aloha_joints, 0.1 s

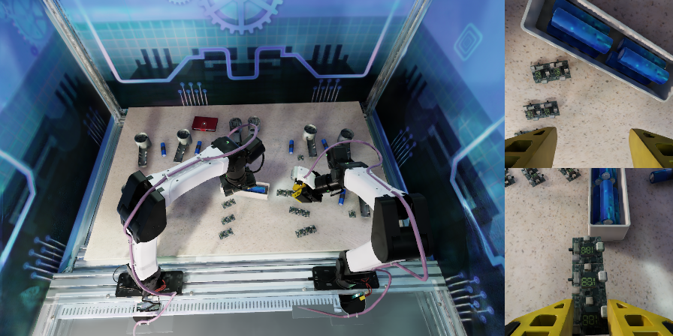R joints 4 85 47 -37 -44 -69, 266 -171 88, 13 70 -70, 98 -19 -1, 24. L joints -47 110 95 -67 -1 -64, 269 19 117, 10 -7 -99, 28 -95 9, 52. Camera -147 -8 901, 54 -2 -84, -3 -100 0
[-0.825, 1.927, 1.652, -1.168, -0.019, -1.125, 0.54, 0.063, 1.480, 0.813, -0.648, -0.769, -1.207, 0.26]

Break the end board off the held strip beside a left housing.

[-0.767, 2.000, 1.716, -1.296, 0.181, -1.497, 0.54, 0.422, 1.217, 0.577, -0.113, -0.417, -0.462, 0.15]
